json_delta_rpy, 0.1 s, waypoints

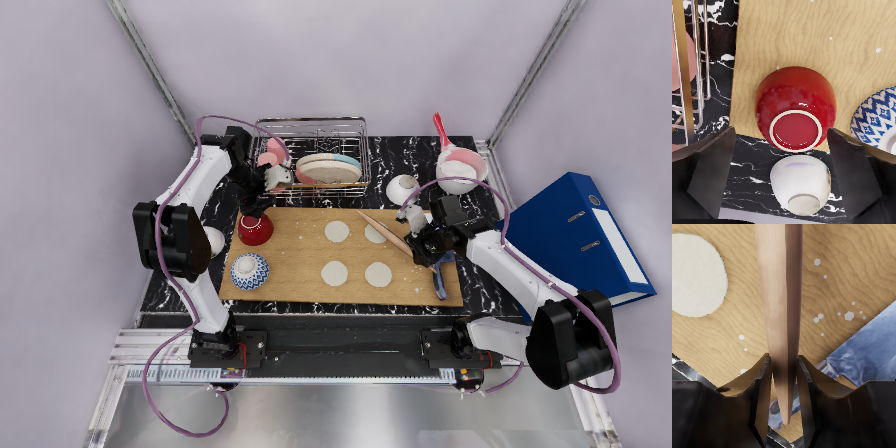R 225 -211 81, 30 33 -89, 70 -71 -3, 21. L 372 247 138, 11 -32 -94, -98 -19 -5, 77. Camera -121 11 854, 51 1 -86, 0 -100 -1

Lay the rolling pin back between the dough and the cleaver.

{"right": {"position": {"x": -12.7, "y": 1.7, "z": -2.0}, "rotation": {"roll": -0.3, "pitch": -1.8, "yaw": -20.6}, "grip": 0.10}, "left": {"position": {"x": -17.3, "y": 29.9, "z": -16.1}, "rotation": {"roll": 4.9, "pitch": 4.9, "yaw": -0.4}}}
